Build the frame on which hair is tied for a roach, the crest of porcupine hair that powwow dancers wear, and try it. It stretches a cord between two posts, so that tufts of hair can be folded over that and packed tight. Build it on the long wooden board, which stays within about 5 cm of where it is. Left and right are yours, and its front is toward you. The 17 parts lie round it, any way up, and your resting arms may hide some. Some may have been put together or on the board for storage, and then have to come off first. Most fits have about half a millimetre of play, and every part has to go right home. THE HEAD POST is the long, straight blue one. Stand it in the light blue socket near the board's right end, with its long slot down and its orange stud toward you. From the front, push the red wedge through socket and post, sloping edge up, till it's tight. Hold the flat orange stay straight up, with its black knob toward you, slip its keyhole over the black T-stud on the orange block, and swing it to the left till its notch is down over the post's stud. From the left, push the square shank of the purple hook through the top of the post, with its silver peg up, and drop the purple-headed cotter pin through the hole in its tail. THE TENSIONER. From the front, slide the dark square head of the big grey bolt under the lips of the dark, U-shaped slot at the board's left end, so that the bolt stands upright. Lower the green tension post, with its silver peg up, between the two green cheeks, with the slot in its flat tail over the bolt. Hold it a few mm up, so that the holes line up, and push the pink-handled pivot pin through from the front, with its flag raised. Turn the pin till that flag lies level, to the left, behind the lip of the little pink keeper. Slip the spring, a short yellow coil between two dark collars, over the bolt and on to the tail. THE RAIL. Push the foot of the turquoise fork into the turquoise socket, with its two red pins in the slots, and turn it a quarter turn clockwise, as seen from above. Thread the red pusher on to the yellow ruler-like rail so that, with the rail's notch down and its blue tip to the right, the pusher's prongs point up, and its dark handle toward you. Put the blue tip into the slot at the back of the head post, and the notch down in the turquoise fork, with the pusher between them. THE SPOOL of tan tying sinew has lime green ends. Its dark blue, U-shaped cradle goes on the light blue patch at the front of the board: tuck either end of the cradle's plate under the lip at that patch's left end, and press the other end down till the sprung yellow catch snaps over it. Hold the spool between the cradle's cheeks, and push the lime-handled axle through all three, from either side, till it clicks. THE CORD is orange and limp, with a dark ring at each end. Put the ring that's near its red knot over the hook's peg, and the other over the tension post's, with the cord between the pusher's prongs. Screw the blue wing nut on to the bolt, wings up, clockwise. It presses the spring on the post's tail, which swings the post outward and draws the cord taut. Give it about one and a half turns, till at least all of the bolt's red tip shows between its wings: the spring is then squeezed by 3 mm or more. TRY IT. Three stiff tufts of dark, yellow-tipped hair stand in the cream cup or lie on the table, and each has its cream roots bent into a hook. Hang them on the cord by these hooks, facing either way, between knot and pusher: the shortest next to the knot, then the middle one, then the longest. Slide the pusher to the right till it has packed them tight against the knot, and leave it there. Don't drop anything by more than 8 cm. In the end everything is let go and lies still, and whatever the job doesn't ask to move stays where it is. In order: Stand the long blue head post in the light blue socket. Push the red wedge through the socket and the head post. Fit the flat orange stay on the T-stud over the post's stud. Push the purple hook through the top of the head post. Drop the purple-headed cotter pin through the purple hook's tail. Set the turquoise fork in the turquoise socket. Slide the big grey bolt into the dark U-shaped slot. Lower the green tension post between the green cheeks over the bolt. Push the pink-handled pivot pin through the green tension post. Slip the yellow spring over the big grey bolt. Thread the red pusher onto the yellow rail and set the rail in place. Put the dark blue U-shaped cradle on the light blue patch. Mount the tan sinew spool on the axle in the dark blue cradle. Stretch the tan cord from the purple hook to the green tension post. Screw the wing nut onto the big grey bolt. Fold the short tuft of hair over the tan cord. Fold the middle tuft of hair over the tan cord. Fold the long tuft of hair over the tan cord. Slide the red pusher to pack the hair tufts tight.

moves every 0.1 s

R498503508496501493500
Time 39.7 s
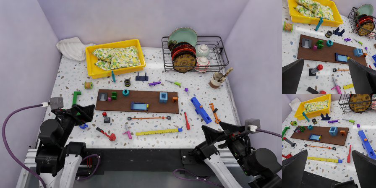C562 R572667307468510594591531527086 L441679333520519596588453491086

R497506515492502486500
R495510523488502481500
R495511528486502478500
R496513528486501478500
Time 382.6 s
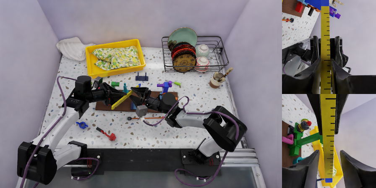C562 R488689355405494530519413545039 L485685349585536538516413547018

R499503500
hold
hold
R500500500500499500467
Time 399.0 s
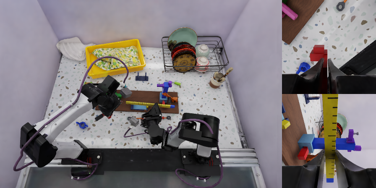C562 R521714351483508598505401509018 L464708336520596521568502427008

L510483533507468497493
L511484533508469497493
L511485533508469497493
L512485533509469497493
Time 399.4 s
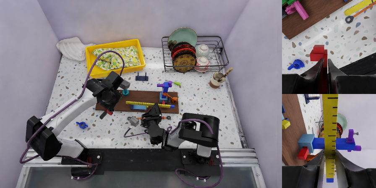C562 R521714351483508598505401509018 L466707341513596526584503446008

L513484534510469497493
L514485533510469497493
L515486533511469497493
L517487531511471497493
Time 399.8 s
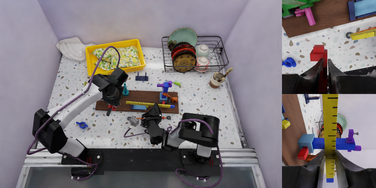C562 R521714351483508598505401509018 L470707348504595532596505474008

L517487529511473497493
L514487524510480497493
L513486520509487498493
L513486516508492498493
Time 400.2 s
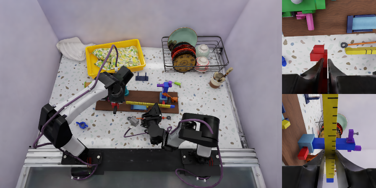C562 R521714351483508598505401509018 L473707351499594535599505490008

L513486514507495499493
L513488512506497499493
L511488511506498500493
L511488510506499500493
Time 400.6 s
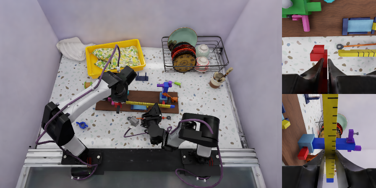C562 R521714351483508598505401509018 L477707352498593536600505493008

L512487510506500500493
L510487510506500499493
L507488511506499499493
L504488511506499499493
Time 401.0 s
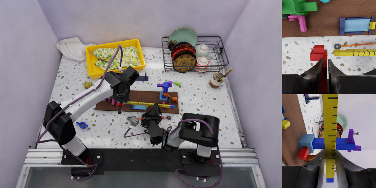C562 R521714351483508598505401509018 L479707352499593536600505492008

L504488511506499500493
L504488511506499500493
L504488511506499500493
L503489510505499499493
L501493507503499500493
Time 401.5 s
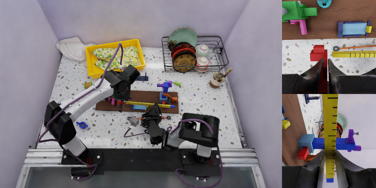C562 R521714351483508598505401509018 L480705353499592539600505492008

L500497504
L500499502
hold
hold
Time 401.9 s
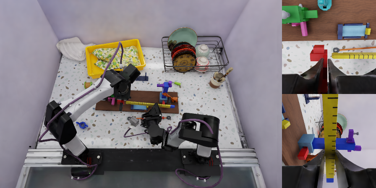C562 R521714351483508598505401509018 L480704355498591541600505493008

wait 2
L501499499498500499493
L502498499497500498493
L504498499497500498493
L506499498498501498493
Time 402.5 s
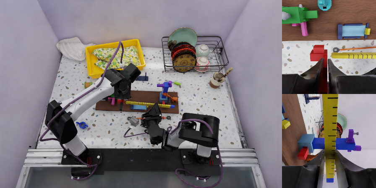C562 R521714351483508598505401509018 L481704355498591540600505493008

L507501497498501498493
L508501496498502498493
L506501497498501498493
L505501497498501497493
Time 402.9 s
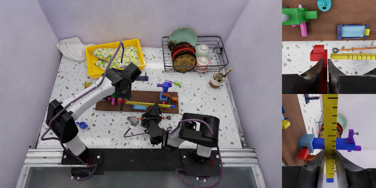C562 R521714351483508598505401509018 L481704355498592540600506493008

L505501496498501497493
L505500496498501498493
L504501496498501498493
L504500497
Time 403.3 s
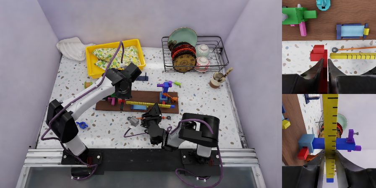C562 R521714351483508598505401509018 L481704355498592540600505493008

L503500497
L502500498
hold
hold
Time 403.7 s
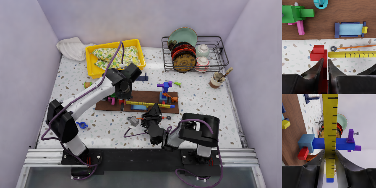C562 R521714351483508598505401509018 L482704354500592538600503492008

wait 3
L502500501
L504500500
L505500500
L506501500501500500493
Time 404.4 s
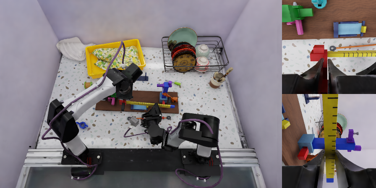C562 R521714351483508598505401509018 L483704354500592538600503492008

L504501501
L503500501
L503500501
L503500501
L503500501
L503500501
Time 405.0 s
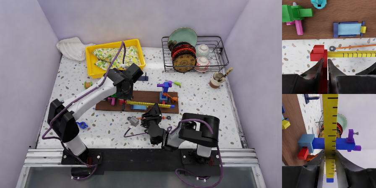C562 R521713351483508598505401509018 L483704354499592539600504492008

L503500501
L502500501
L502500501
L502500501
L502500501
L502500501
hold
L504500500
L506500500
